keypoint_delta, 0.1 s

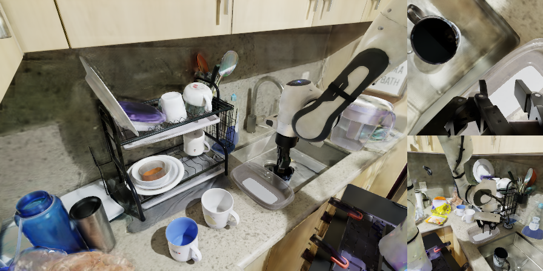R 296 529 636, 3 100 5, -17 5 -98, 39. Camera 791, -1 52 86, 100 1 0

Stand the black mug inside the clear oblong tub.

R532516531493499508498501498
